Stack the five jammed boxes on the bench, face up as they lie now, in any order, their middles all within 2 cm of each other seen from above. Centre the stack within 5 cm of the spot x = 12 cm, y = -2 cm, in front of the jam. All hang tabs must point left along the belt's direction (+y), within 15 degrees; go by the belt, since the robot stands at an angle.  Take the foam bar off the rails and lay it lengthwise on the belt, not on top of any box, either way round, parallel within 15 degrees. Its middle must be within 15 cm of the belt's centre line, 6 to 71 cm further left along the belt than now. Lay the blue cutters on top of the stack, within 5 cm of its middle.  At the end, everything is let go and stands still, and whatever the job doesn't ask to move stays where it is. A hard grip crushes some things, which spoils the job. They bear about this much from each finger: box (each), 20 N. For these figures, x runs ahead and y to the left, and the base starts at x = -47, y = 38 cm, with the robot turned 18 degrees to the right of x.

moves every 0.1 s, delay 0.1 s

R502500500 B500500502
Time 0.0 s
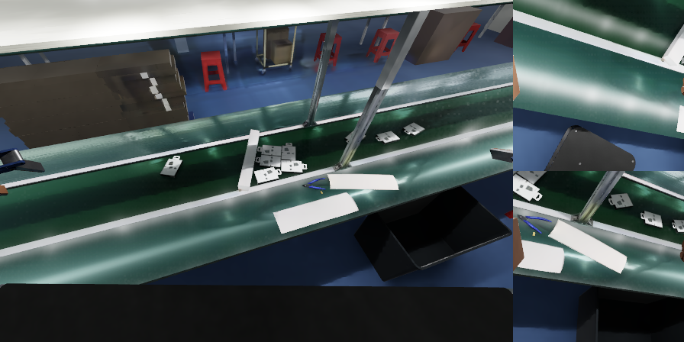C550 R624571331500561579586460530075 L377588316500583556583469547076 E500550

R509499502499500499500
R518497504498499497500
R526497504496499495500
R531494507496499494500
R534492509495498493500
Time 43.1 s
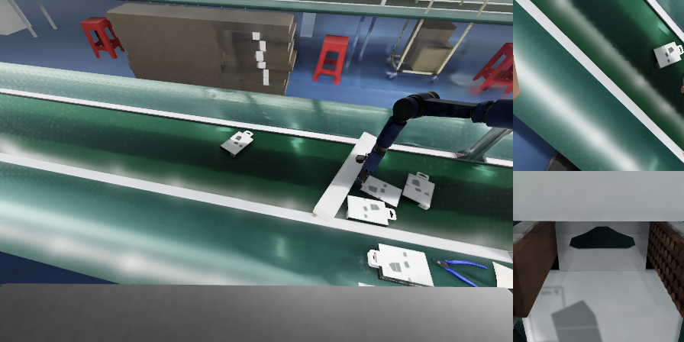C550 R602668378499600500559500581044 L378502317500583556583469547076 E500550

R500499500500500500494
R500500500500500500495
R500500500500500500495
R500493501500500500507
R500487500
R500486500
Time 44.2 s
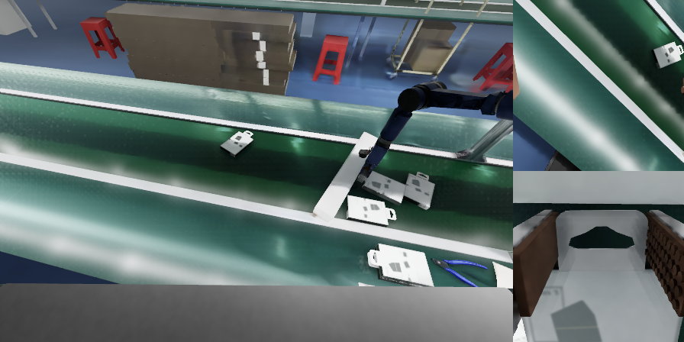C550 R602660378500600500558501581042 L378502317500583556583469547076 E500550

R500486501
R500485501
R500485501
R500489501
R500495500
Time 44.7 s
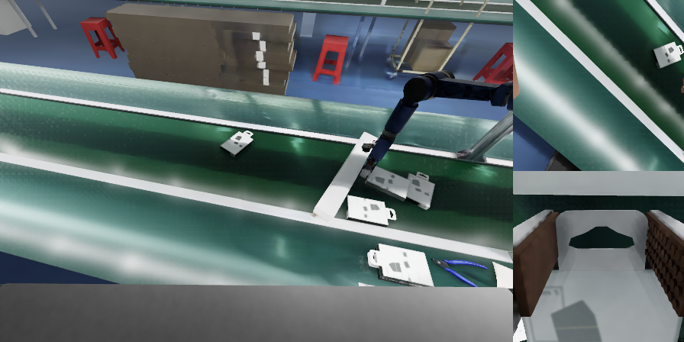C550 R602653378500600500558500581042 L378502317500583556583469547076 E500550

hold
hold
hold
R499500498
R498501491500499499500
R498502482500497499500
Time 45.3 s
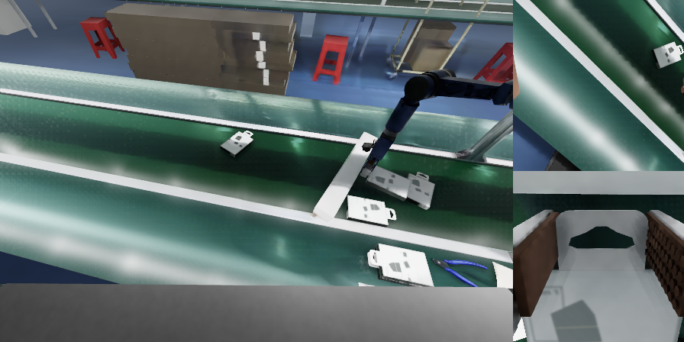C550 R601653377500600499558500581042 L378502317500583556583469547076 E500550

R497502473499495499500
R496502465499494498500
R494503459500493498500
R493502452499492499500
R493501447499492499500
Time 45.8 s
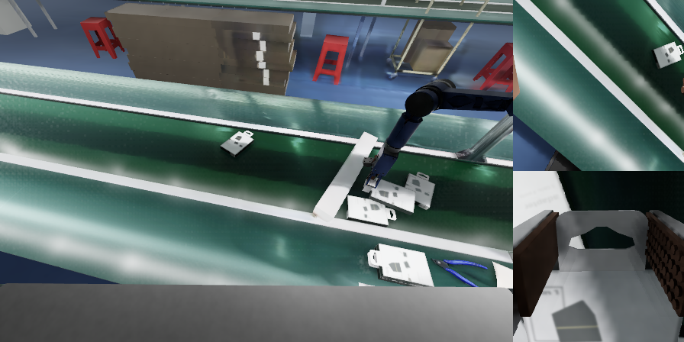C550 R598654359503600499549500587042 L378502317500583556583469547076 E500550

R492499445500492499500
R490497441500491500500
R491496440500491500500
R490495441500492501500
R490493444500492502500
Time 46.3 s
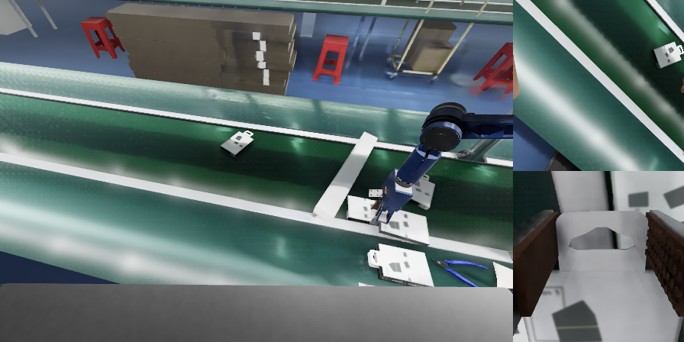C550 R593653328503600499534500594042 L378502317500583556583469547076 E500550

R491493448500493501500
R491493455500494501500
R492493463500495502500
R495495473500496501500
R497497484
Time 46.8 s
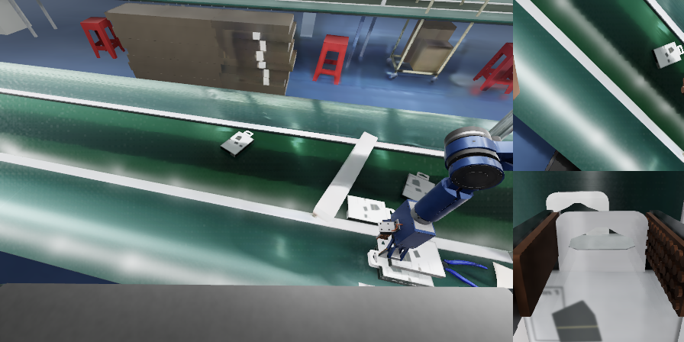C550 R588649303500600500523500597042 L378502317500583556583469546076 E500550

R498498494
hold
hold
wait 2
R499506500501501501500
R498512501
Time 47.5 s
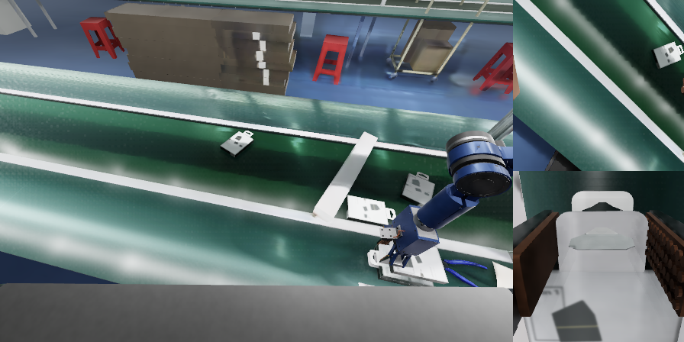C550 R587649301500600500522500598042 L378502317500583556583469546076 E500550

R499511500500501500500
R499507500
R500504500
R500505500
R500507500
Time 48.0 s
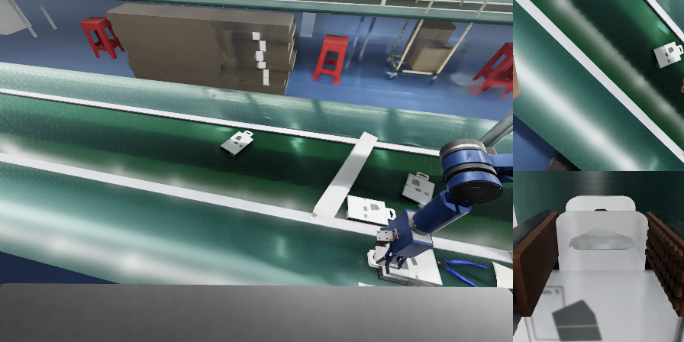C550 R587654301500600501523500597042 L378502317500583556583469546076 E500550

R500506499
R500505499
R499502500500500500514
R500500500500500500514
R500500500500500500511
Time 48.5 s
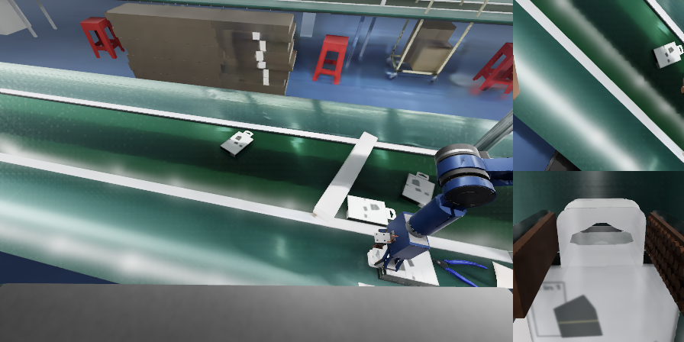C550 R587656301500600500523500597050 L378502317500583556583469546076 E500550

hold
hold
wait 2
R500494500
R500487500
R500485501
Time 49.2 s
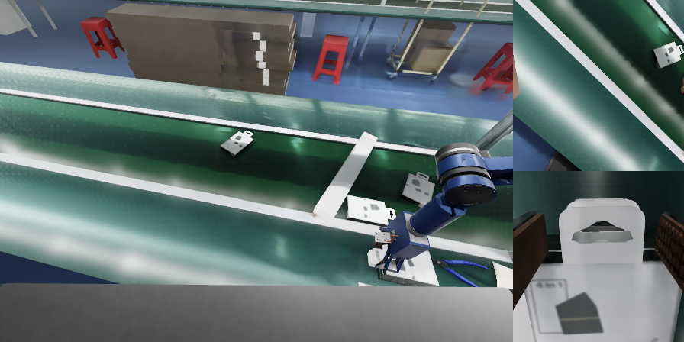C550 R587655301500600500524500597055 L378502317500583556583469546076 E500550

R500486501
R500491501
R500491501500509500500
R500488500500517500500
R500487501500518500500
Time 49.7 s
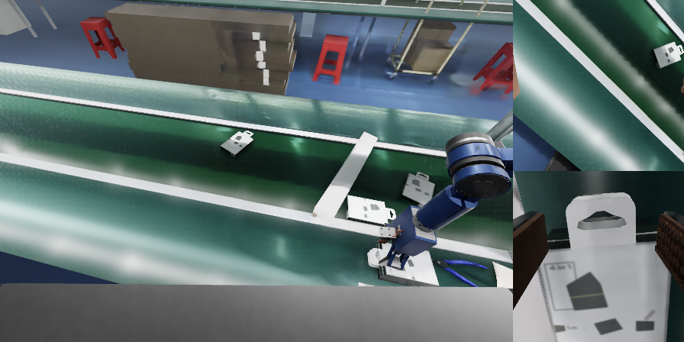C550 R587649301500600500533500594055 L378502317500583556583469546076 E500550

R500487501500518500500
R500492501500532500500
R500498501500547500500
R500500500500550500500
R500500500500549500500
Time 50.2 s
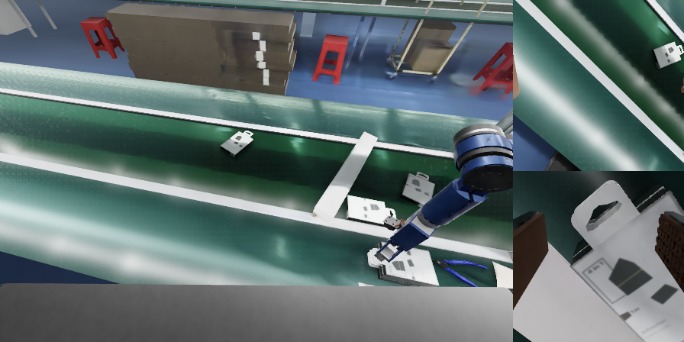C550 R587645301500600500584500554055 L378502317500583556583469546076 E500550

R500499500500550500500
R500499500500550500500
R500500500500549500500
R500500500500549500500
R500500500500527500500
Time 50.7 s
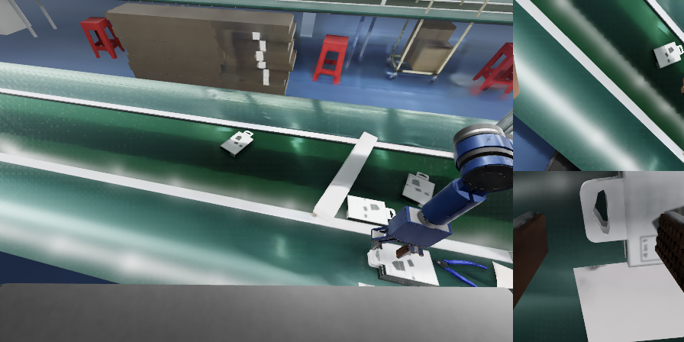C550 R587645301500600500591500458055 L378502317500583556583469546076 E500550

R500499500500504500500
hold
hold
R502502504500504500500
R507506517499514500500
R514511532498527500500
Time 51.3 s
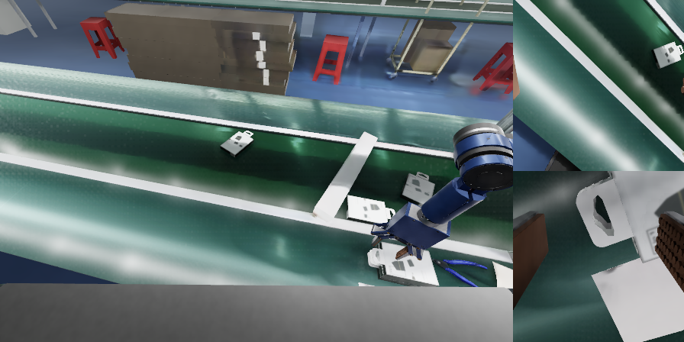C550 R588645303500600500580500440055 L378502317500583556583469546076 E500550

R523516543498538500500
R533519551499543500500
R541520552500545500500
R546519549500544499500
R547517543500539498500
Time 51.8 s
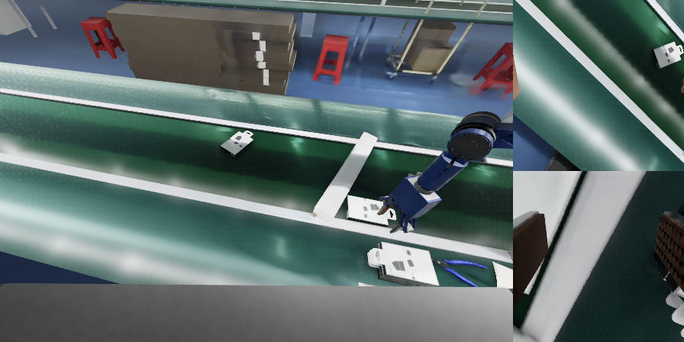C550 R604655328499600498516499401055 L378502317500583556583469546076 E500550

R538513532501531499500
R524507519501518499500
R510502506500506500500
hold
hold
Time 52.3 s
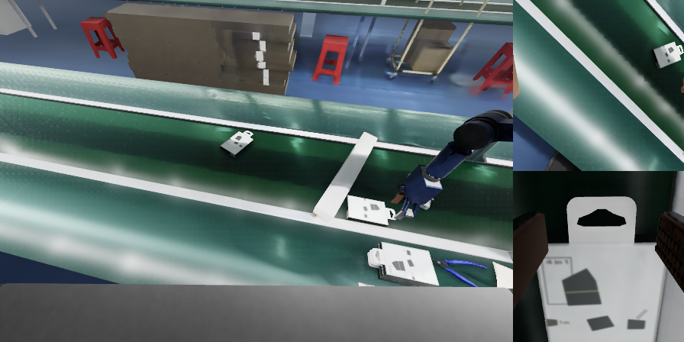C550 R618660340500600499477499403055 L378502317500583556583469546076 E500550

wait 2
R500506500
R500512500500499499500
R499512500
R499511500
R500511500
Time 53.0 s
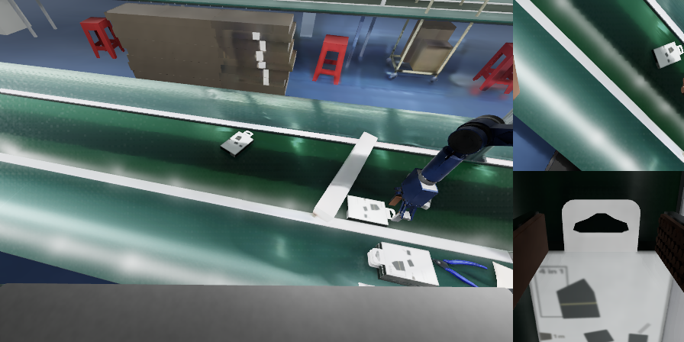C550 R618664340500600499478500403055 L378502317500583556583469546076 E500550

R500510499
R500508499
R500506500500500500495
R500505500500500500495
R500502500500500500494
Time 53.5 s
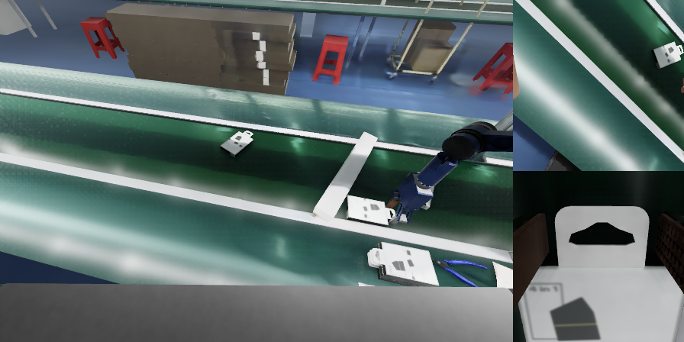C550 R618668340500600499478500402053 L378502317500583556583469546076 E500550

R500500499500500500494
R500500500500500500494
R500500500500500500494
R500499500500500500494
R500499500500500500494
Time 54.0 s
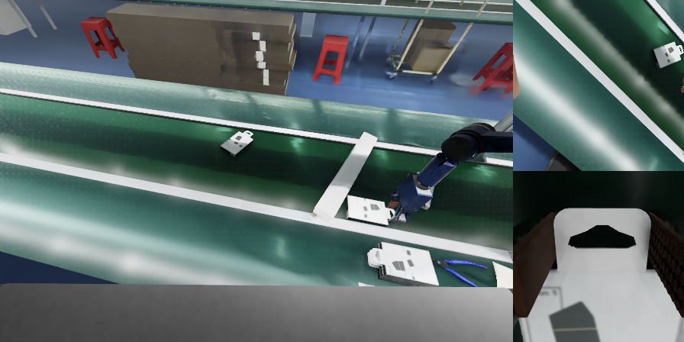C550 R618669340501600500478500402044 L378502317500583556583469546076 E500550

R500500500500500500494
R500500500500500500495
R500499500500500500507
R500493500
R500488500
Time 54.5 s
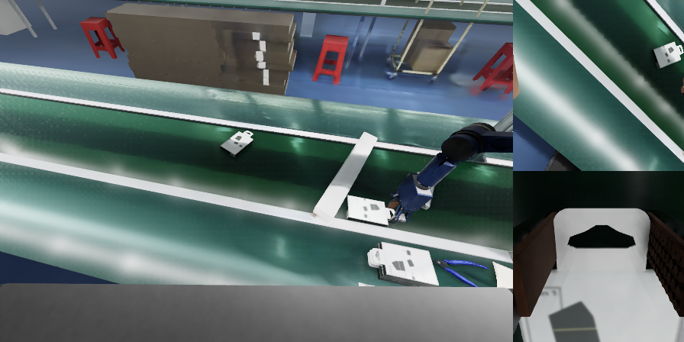C550 R618669340501600499478500402043 L378502317500583556583469546076 E500550

R500486501
R500485501
R500485501
R500489501
R500489500501492500500
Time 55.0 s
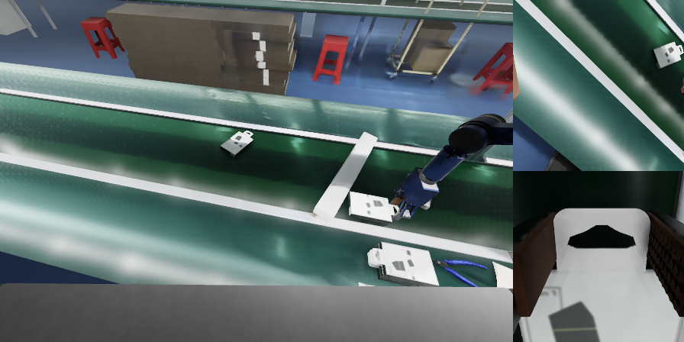C550 R618662340501600499478499403043 L378502317500583556583469546076 E500550

R500487500500484500500
R500487501500482500500
R500487501501482500500
R500486500500482500500
R500486501500482500500
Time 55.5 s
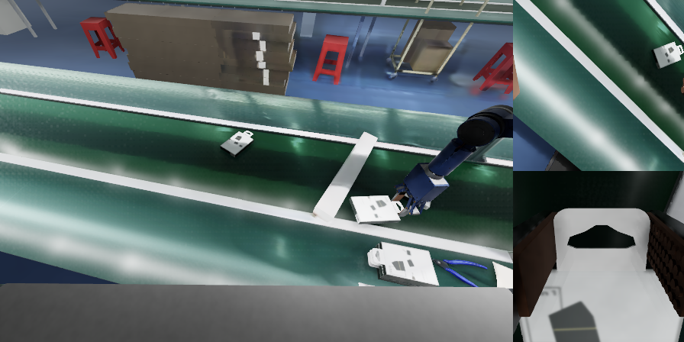C550 R618655340501600500509500400043 L378502317500583556583469546076 E500550

R500487501500482500500
R500487500500482500500
R499487501500482501500
R500487501500483500500
R500492500500468500500
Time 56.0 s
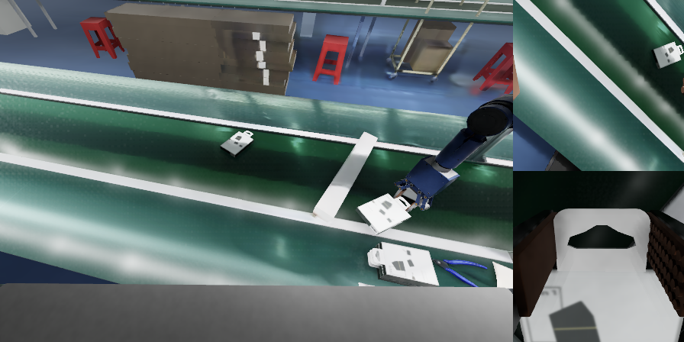C550 R618649340500600500544499410043 L378502317500583556583469546076 E500550

R499497500500451501500
R500499500500449500500
R501500500500450500500
R500500500500450500500
R500500500500450500500
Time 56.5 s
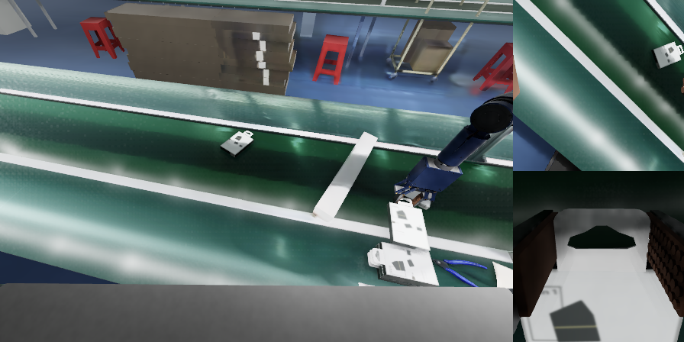C550 R618647340500600500598500482043 L378502317500583556583469546076 E500550

R500499500500473500500
R500499500500496500500
hold
hold
R494501495500496500500
R481503481499483500500
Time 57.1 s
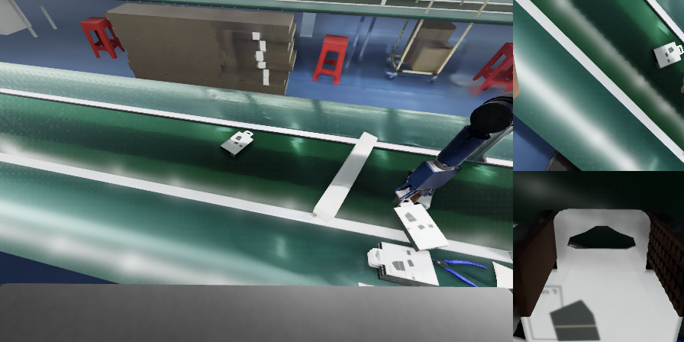C550 R617647340500600500599500517043 L378502317500583556583469546076 E500550

R466504464499468499500
R457504451499457499500
R453503443499452500500
R456500442500452501500
R463497445500455501500
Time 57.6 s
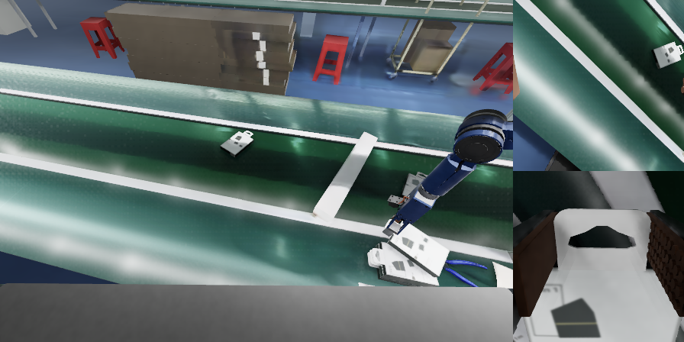C550 R598649316501600499562500578043 L378502317500583556583469546076 E500550

R472496455500464501500
R484496473501479501500
R494498490500493501500
R499500498
R500500500
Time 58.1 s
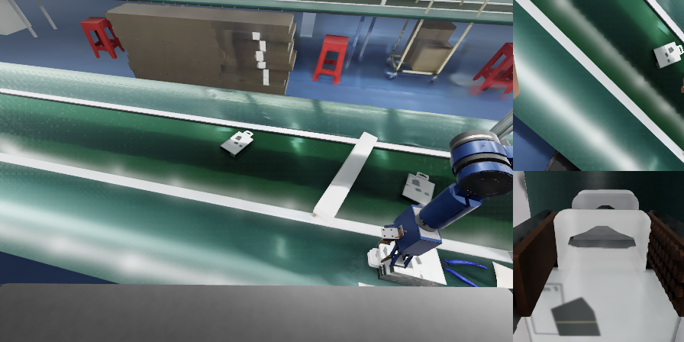C550 R587648300500600499522501598043 L378502317500583556583469547076 E500550

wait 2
R499501501
R498502502501500499500
R498503501
R499504500
R500506500
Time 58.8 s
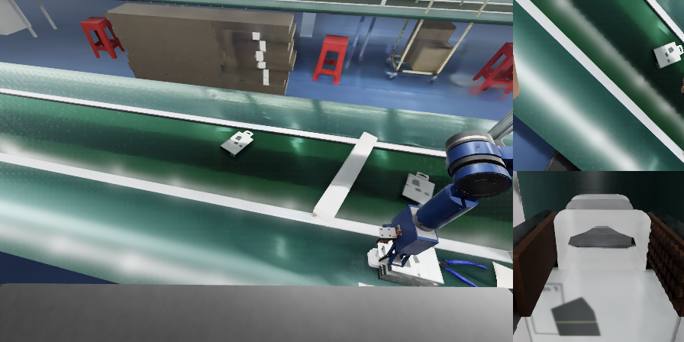C550 R587649301501600500522499598043 L378502317500583556583469547076 E500550

R500508500
R500506500
R500504499
R500502499500500500514
R500501500500500500514
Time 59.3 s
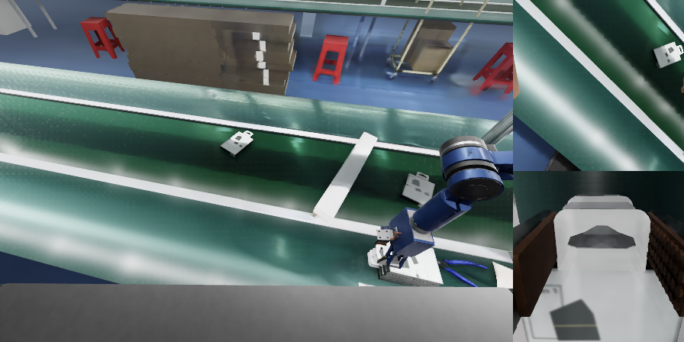C550 R587652301501600500522499598044 L378502317500583556583469547076 E500550

R500500500500500500510
hold
hold
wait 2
R500494500
R500487500
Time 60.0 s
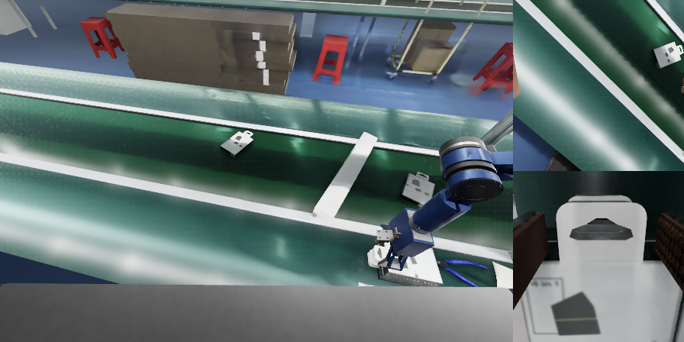C550 R587652301501600500522500598055 L378502317500583556583469547076 E500550

R500486501
R500486501
R500491501
R500491501
R500487500
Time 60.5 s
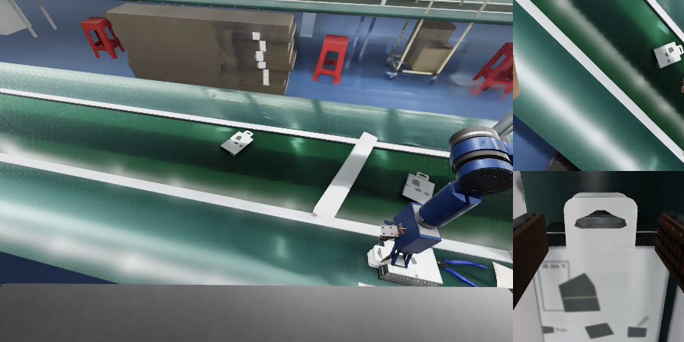C550 R587646301501600500522500598055 L378502317500583556583469547076 E500550

R500486501
R500488501
R500494501
R500498501
hold
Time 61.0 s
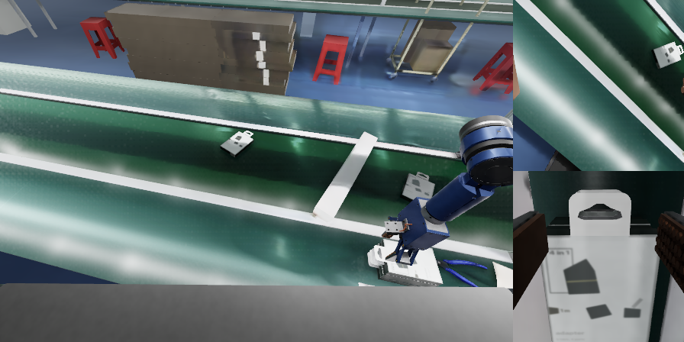C550 R587641301500600500522500598055 L378502317500583556583469547076 E500550

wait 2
R500500501500501500500
R502501507499504500500
R505503515499507500500
R508505522499511499500
R511506527498514499500
R514507532498517500500
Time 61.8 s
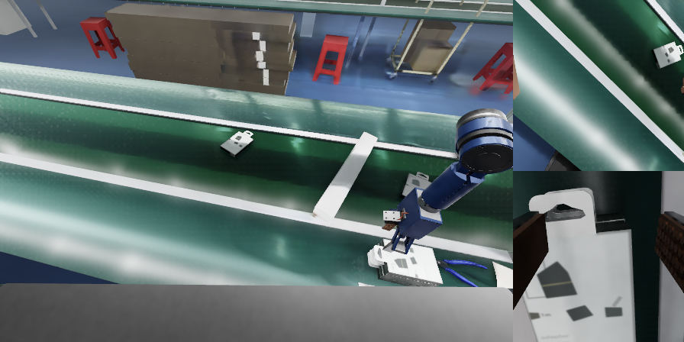C550 R590642309501600499535501594055 L378502317500583556583469547076 E500550

R518509538498520499500
R521510541497522499500
R523511543497524499500
R527512545498525499500
R531512546499526499500
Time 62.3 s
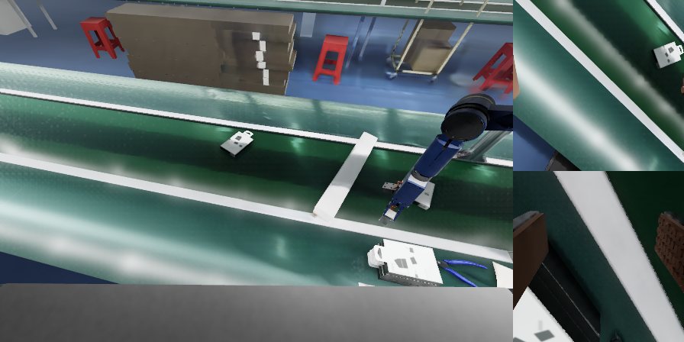C550 R601647331501600494570504572055 L378502317500583556583469547076 E500550

R535512546499528498500
R537512545498528498500
R539513544499528499500
R541512542500528499500
R544511539500528498500
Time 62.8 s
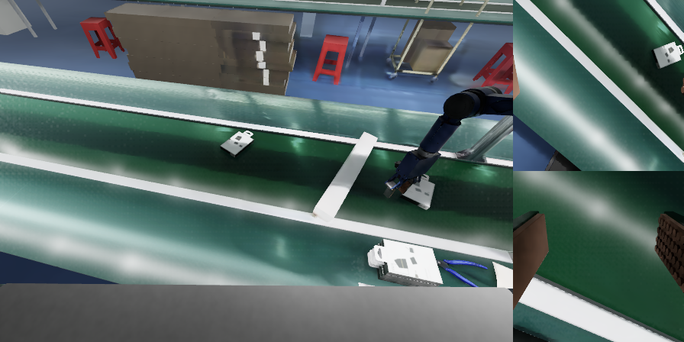C550 R621654356499600492597503526055 L378502317500583556583469547076 E500550

R544510536501527499500
R545508533501526499500
R545507529501525498500
R543506526502523498500
R540504521502521499500
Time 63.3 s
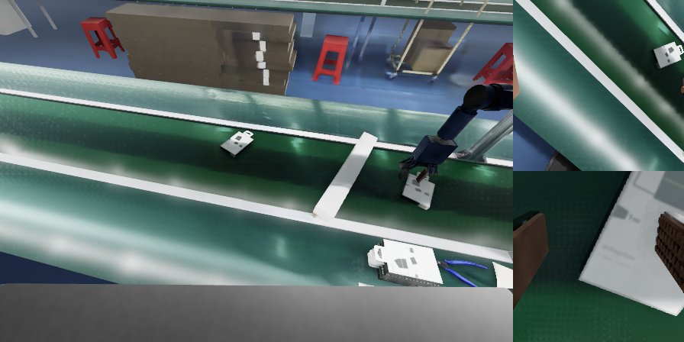C550 R645658374498600494597500476055 L378502317500583556583469547076 E500550

R538503518502520499500
R535502515503517498500
R528501511502514498500
R523500508501511499500
R516500506501508500500
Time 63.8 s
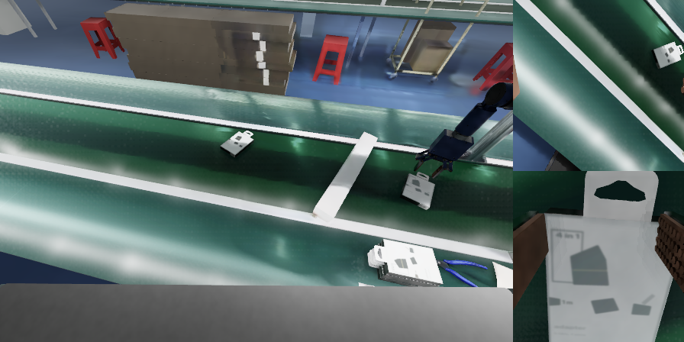C550 R664659383500600499584499446055 L378502317500583556583469547076 E500550

R509500503501505500500
R503500501
hold
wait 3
R500506500
R500512501
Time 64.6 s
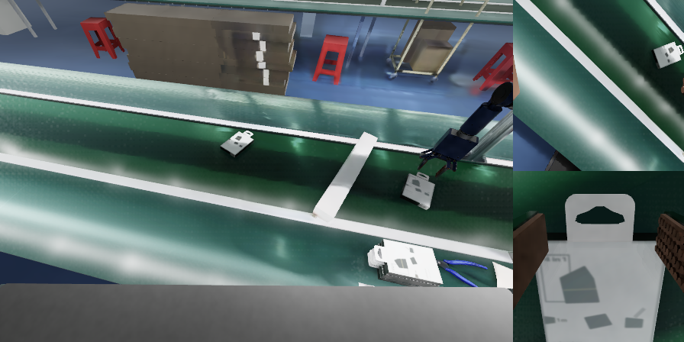C550 R667660384500600500581500441055 L378502317500583556583469547076 E500550

R499512500
R499511500
R500511500
R500506500
R500505499
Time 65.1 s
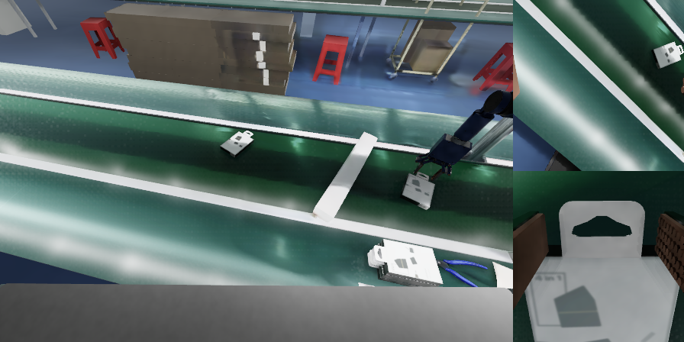C550 R667666384500600500581500441055 L378502317500583556583469547076 E500550

R500507500
R499506500500500499495
R499505500500500499495
R500502500500500500494
R500500499500500500494
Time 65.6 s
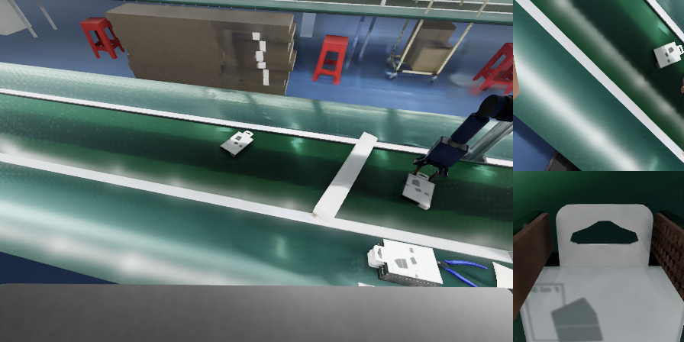C550 R667669384501600500581499441051 L378502317500583556583469547076 E500550

R500499500500500500494
R500500500500500500494
R500500500500500500494
R500499500500500500494
R500500500500500500495
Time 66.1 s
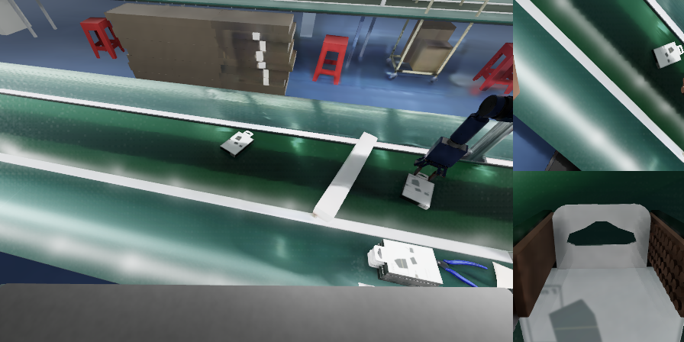C550 R667669384501600500581500441043 L378502317500583556583469547076 E500550

R500500500500500500495
R500493500500500500507
R500487500
R501486500
R501486500
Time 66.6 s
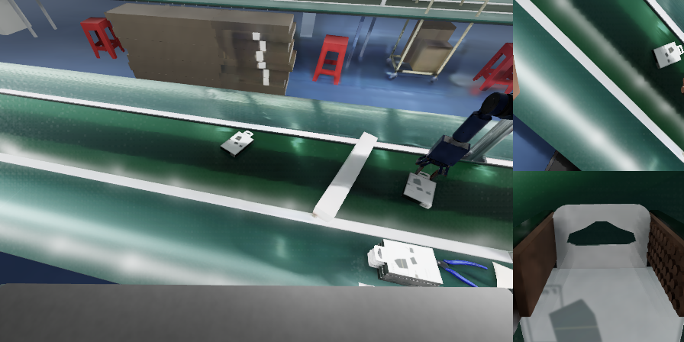C550 R667666383501600500581499441043 L378502317500583556583469547076 E500550

R500485501
R500488501
R500495501
hold
hold
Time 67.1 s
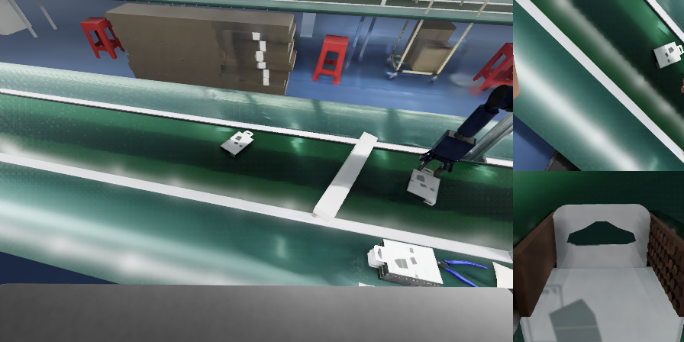C550 R667661384501600500581499441043 L378502317500583556583469547076 E500550

hold
R498499499500499500500
R493499498499496501500
R487499496499494501500
R480498494499491501500
R474496492498487502500
R469495489498485502500
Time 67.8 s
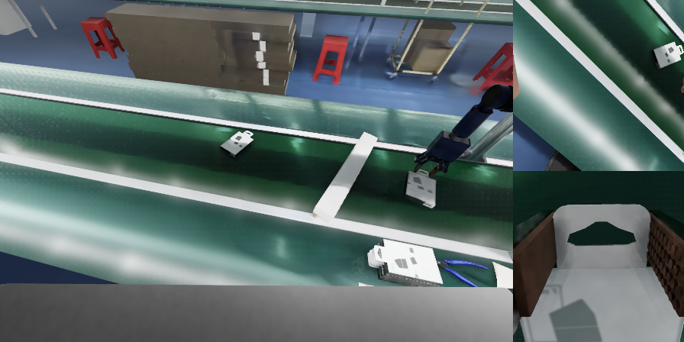C550 R660661381499600498587500451043 L378502317500583556583469547076 E500550

R464494486499483501500
R461492483499481502500
R459490479498479502500
R457489475499477502500
R456488472499476502500
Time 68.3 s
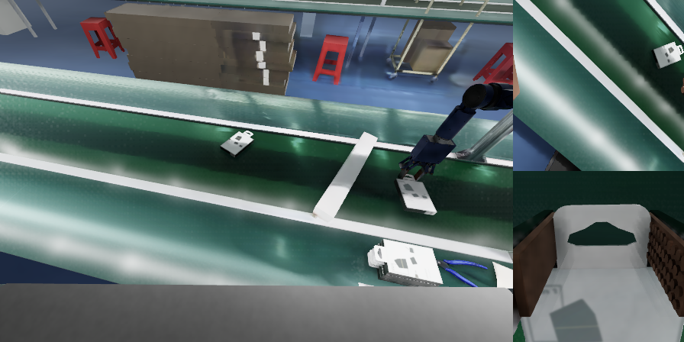C550 R639657371497600493599502486043 L378502317500583556583469547076 E500550

R457487468499475502500
R456486464500473502500
R458485460500473501500
R461484459501473501500
R462484457501473502500
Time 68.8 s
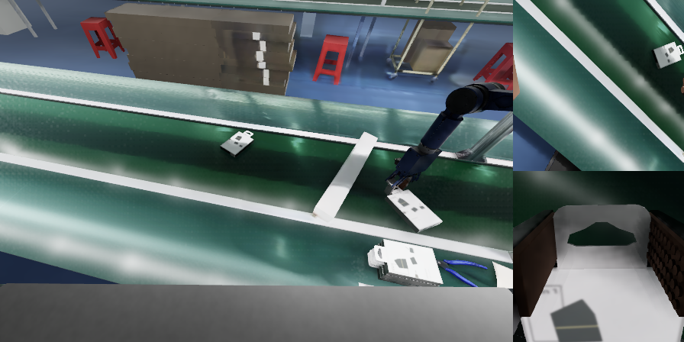C550 R615650352498600491593505536043 L378502317500583556583469547076 E500550

R466485455502474501500
R469486454502474501500
R472486454502474501500
R475487455502476501500
R479488457502478501500
